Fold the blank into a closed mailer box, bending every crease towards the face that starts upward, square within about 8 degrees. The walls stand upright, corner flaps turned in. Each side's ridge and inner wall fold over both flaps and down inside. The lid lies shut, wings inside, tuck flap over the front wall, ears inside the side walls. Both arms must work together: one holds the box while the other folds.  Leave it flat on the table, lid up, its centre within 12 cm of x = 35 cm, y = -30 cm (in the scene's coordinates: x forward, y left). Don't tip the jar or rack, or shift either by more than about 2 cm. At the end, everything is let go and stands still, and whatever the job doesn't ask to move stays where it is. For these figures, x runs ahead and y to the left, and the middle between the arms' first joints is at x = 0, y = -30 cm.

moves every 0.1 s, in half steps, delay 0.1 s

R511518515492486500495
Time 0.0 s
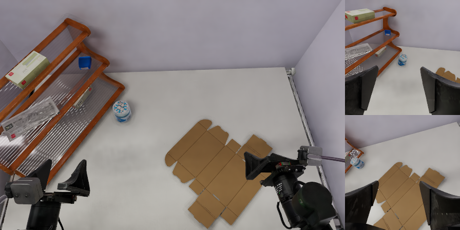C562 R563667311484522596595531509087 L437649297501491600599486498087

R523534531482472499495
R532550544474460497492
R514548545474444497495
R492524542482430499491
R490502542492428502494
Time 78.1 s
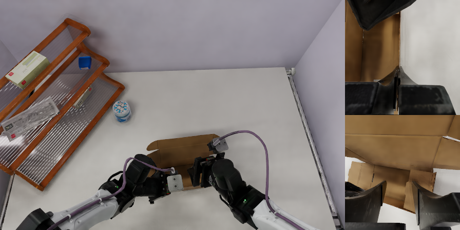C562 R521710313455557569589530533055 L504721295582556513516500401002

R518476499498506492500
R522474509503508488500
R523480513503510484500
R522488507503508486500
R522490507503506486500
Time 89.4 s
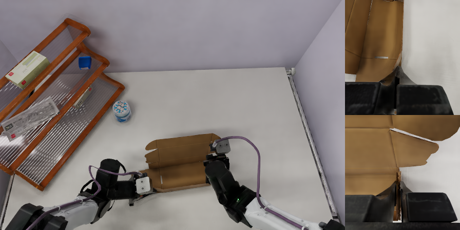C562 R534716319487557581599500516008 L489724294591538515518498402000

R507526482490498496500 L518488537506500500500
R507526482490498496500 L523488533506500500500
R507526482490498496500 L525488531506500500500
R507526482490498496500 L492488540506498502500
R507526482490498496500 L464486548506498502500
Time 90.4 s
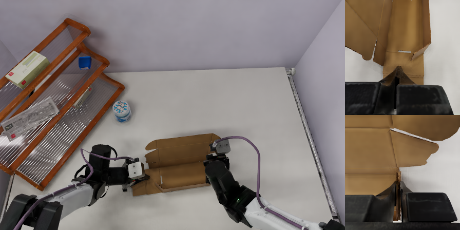C562 R534716319487557581599500516008 L481722307590538520521501402000

R507526482490498496500 L482510549503510482500
R507526482490498496500 L487514565503510474500
R507526482490498496500 L501502558507506480500
R507526482490498496500 L522488545513504489500
R507526482490498496500 L537488528512502497500
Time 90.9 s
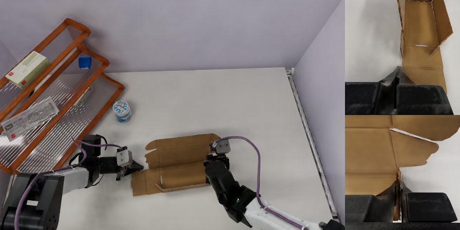C562 R534716319487557581599500516008 L476725316594528518519497402000

R507526482490498496500 L545490522508502498500
R507526482490498496500 L538494498
R507526482490498496500 L527496475
R507526482490498496500 L522496467502494504500
R507526482490498496500 L521490469502494504500
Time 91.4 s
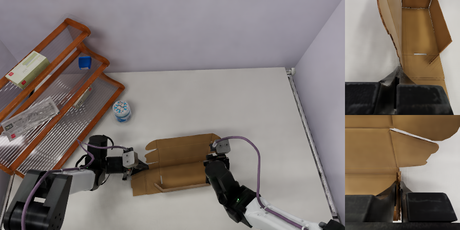C562 R534716319487557581599500516008 L482725314596524515516500401000

R507526482490498496500 L533488479500494506500
R507526482490498496500 L538488492502494506500
R507526482490498496500 L538488504504492504500
R507526482490498496500 L534488510504492504500
R507526482490498496500 L508484504504490510500
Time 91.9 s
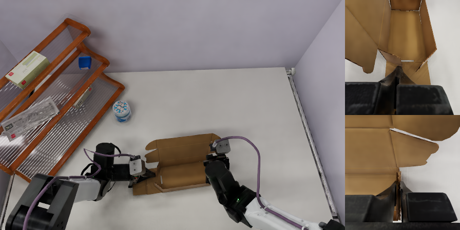C562 R534716319487557581599500516008 L489725308596525514514498401000

R507526482490498496500 L486482499503490514500
R507526482490498496500 L472480493501492516500
R507526482490498496500 L470480489503494516500
R507526482490498496500 L468490489501494518500
R507526482490498496500 L471500487499494518500
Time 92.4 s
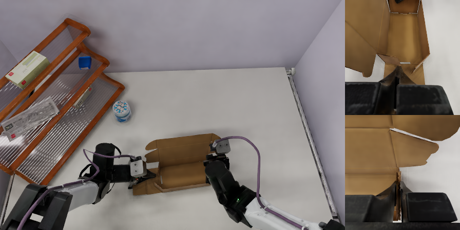C562 R534716319487557581599500516008 L488721307595529515516500401000

R507526482490498496500 L473504487499496516500
R507526482490498496500 L474502489499496516500
R507526482490498496500 L474502489499496516500
R507526482490498496500 L476498491501496514500
R507526482490498496500 L482498495503496512500
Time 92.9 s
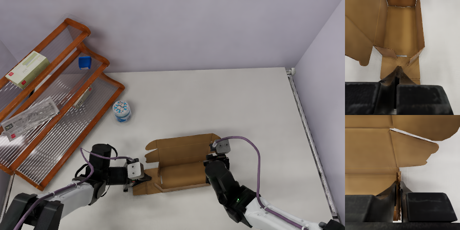C562 R534716319487557581599500516008 L484721304593534514516498401000

R507526482490498496500 L486500499504496510500
R507526482490498496500 L490502500502496510500
R507526482490498496500 L490500502502496508500
R507526482490498496500 L490500504504496508500
R507526482490498496500 L492498506506496508500
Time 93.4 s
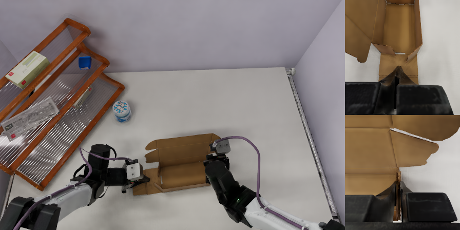C562 R534716319487557581599500516008 L483721303592536514516498401000

R507526482490498496500 L494496506504496506500
R507526482490498496500 L496498504504496504500
R507526482490498496500
R507526482490498496500
R507526482490498496500
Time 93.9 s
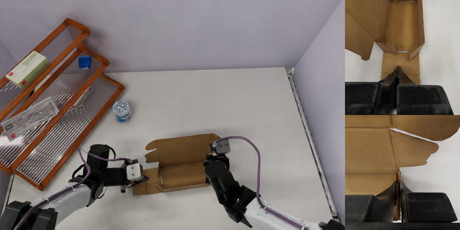C562 R534716319487557581599500516008 L482720304591538517518501402000

R507526482490498496500
R507526482490498496500
R507526482490498496500 L494488496490488498514
R507526482490498496500 L486476495482474495508
R502516490496500498500 L478466495474462495513
R498506496500500500500 L474458501470454493500
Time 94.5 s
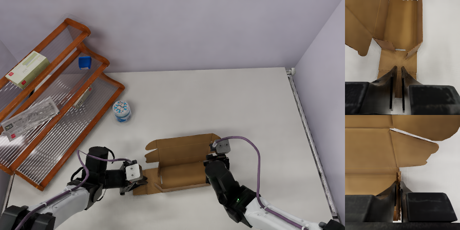C562 R534716319487557581599500516008 L481719302590539520523497403010

R500506496500500506500 L470462505466450492511
R504506496497500512500 L470468503462448492507
R506506496495498516500 L468472499458446492512
R508506496493498520500 L468474497456446494508
R504508494493498518500 L466478492454446494512
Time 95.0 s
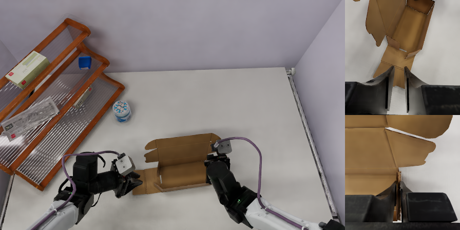C562 R534716319485556582599504516008 L476711302583540538548482414024

R504508492494498510500 L464482490454446494507
R504508490496498504500 L462484490452446494512
R506508490 L462484490452444494508
R506508490 L468498495459444486505
R506508492 L474508503467444478500
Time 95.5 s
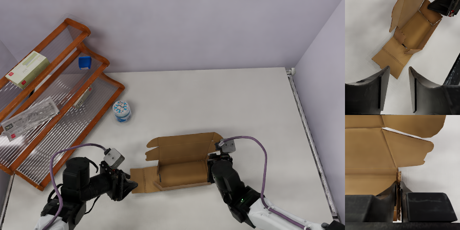C562 R534716320481555581598510516008 L471705299571547552569464437040

R506508490 L478518509475444473500
R506508490 L479526511481442469500
R506508490 L481512521489442467500
R506508490 L483498531496442466500
R506508490 L486490535500442466500
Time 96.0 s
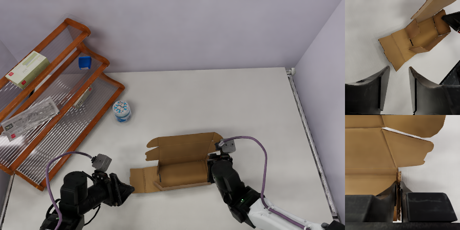C562 R534716320481555581598510516008 L467711296560550562578448466040

R506508490 L486490533500442466500
R506508490 L487492529500442466500
R506508490 L485490531502442464500
R506508490 L483488531502440464500
R506508490 L481490531502440464500
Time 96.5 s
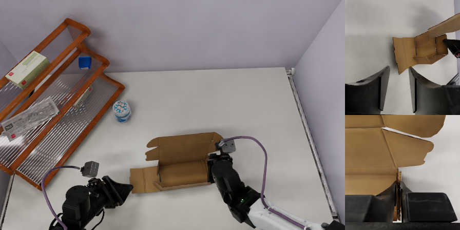C562 R534716320481555581598510516008 L465715297546546576576435494040

R506508490 L486494533503454472500
R506508490 L490500534505466480500
R506508490 L497500532507478488500
R506508490 L503496528510486490500
R506508490 L505490526512492493500
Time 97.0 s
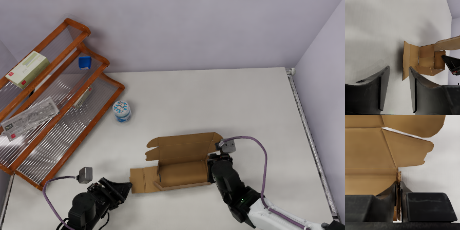C562 R534716320481555581598510516008 L464720298533545583567427513040

R506508490 L505494524510492492500
R506508490 L505494522510494494500
R506508490 L505492520510494494500
R506508490 L503488518510496494500
R506508490 L503484516510496494500
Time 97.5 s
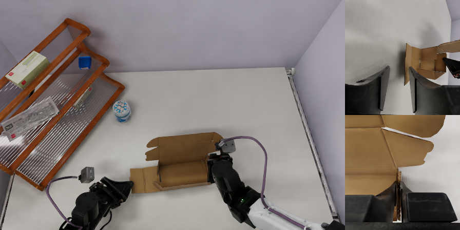C562 R534716320481555581598510516008 L464722300532544584566426513040

R506508490 L501484514508496496500
R506508490 L501488512506496496500
R506508490 L500492510504496498500
R506508490 L502494508
R506508490 L502496506
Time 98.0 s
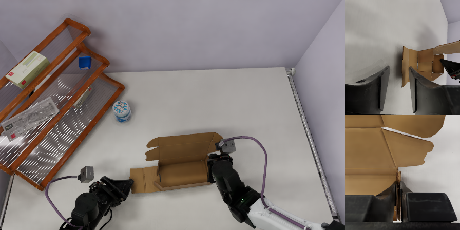C562 R534716320481555581598510516008 L464720301531541586565425512040

R506508490 L502496504
R506508490 L500496504
R506508490 L500498504
R506508490
R506508490
R506508490
R506508490
R506508490
R506508490
R506508490
R506508490
R506508490 L502496502
R506508490 L502496502
R506508490
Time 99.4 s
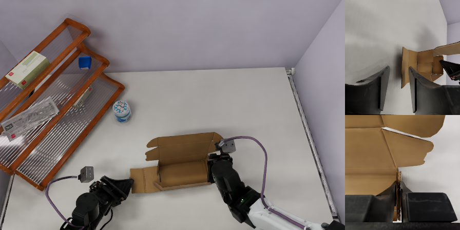C562 R534716320481555581598510516008 L464720302531540586565425512040

R506508490
R506508490
R506508490
R506508490 L510504506
R506508490 L519510515500498500500
R506508490 L531510517
R506508490 L535504516
R506508490 L523488515506494496500
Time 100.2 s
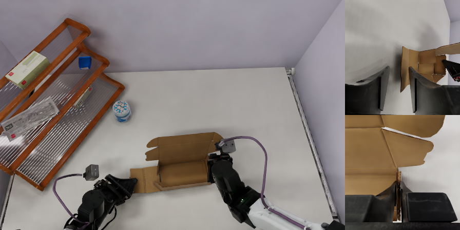C562 R534716320481555581598510516008 L468722303532542585566426512040

R504508490496498496500 L517490513504494496500
R502508490496498492500 L514494511502492498500
R502508490496498490500 L518498509502494500500
R502506490497498488500 L514500507
R500508490499498482500 L502510504500494500487
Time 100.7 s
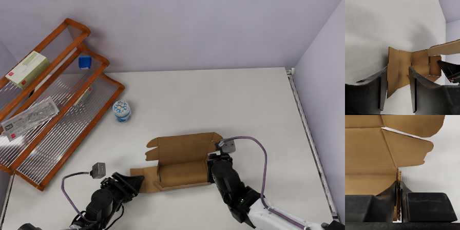C562 R534716320482555581598510516008 L474720305532540586565424511040

R498508492499500478500 L496512504500494500487
R500508492497500480500 L498512504500496500477
R502508494497498484500 L500510502502498500486
R504508494495498488500 L502508504504498498477
R504508494494498490500 L502508504504498498486
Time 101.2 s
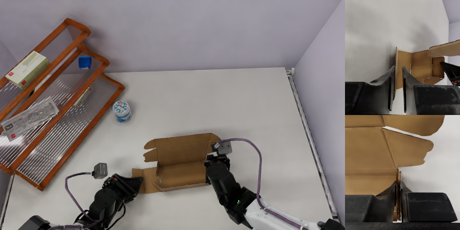C562 R534716319485554583599504515008 L474723305530541586565425513011

R504506494494498490500 L502504502504498498493
R502508492494498490500 L504496500
R502508492494496490500
R502508492494498492500
R502508492494498494500
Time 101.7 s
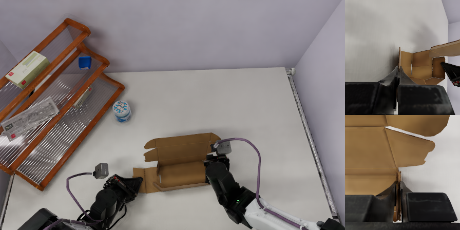C562 R534716319486555583599502515008 L474724306530540586565425512001

R502506492494498494500
R504506492496498496500
R504506494 L496500500
R504506494 L494500500
R504506494 L494502500
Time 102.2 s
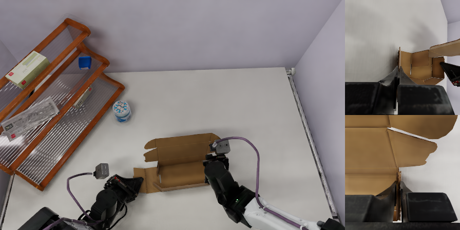C562 R534716319487556582599501515008 L475724306531540587564424512001

R504506494 L494502500
R504506496 L494502498
R504506494 L496502498
R504506494 L496502498
R504506496 L496502500
R504506496 L496502500
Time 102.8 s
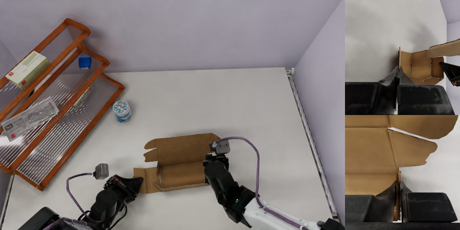C562 R534716319487556582599501516008 L475724305531539587564424512001

R504506496 L496502500
R504506496 L498502498
R504506496
R504506496
R504506496
R504506496
R504506496
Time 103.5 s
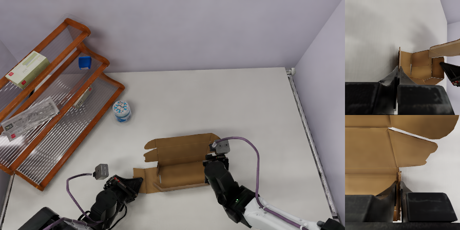C562 R534716319486556582599501516008 L474724305530539587564424512001

R504506496
R504506496 L498502500500500508514
R504506496 L500502498499498514509
R504506496 L500500500499500514508
R504506496 L506500498500504510500
R504506496 L508502500500506506500
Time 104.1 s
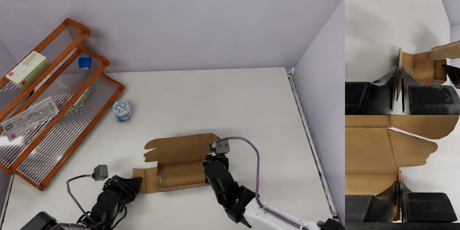C562 R534716319486556582599501516008 L473724305526540588567427514010

R504506496 L510502500500508504500
R504506496 L512500501500508504500
R504506496 L514500501500508504500
R504506496 L514500501500508502500
R504506496 L514496503500508500500
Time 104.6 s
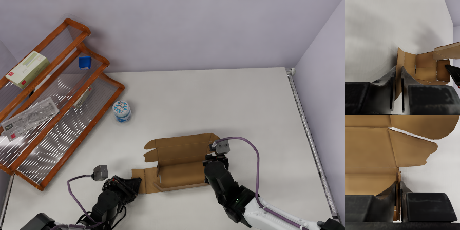C562 R534716319486556582599501516008 L472725305524542588569429515010

R504506496 L512496501500506498500
R504506496 L510498500
R504506496 L506498500
R504506496 L504498500
R504506496
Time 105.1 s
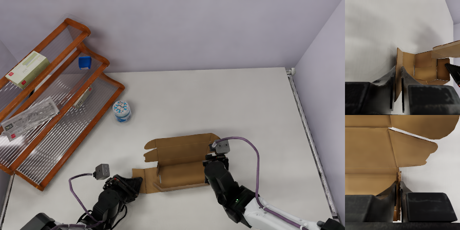C562 R534716319486556582599501516008 L473724305526542587569429513010

R504506496
R504506496
R504506496
R504506496
R504506496
R504506496
R504506496
R504506496
R504506496 L500498502500500500490
R504506496 L500500500500500500490
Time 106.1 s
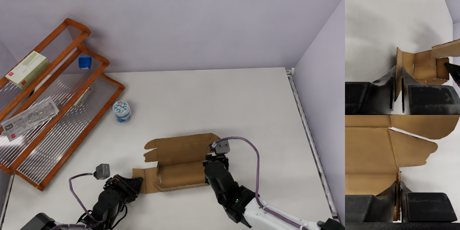C562 R534716319486556582599501516008 L474724305527541587569429513007

R504506496
R504506496
R504506496
R504506496
R504506496
R504506496
R504506496
R504506496
R504506496
R504506496
R504506496
R504506496
R504506496 L502494500498500510500
R504506496 L506484500495498518500
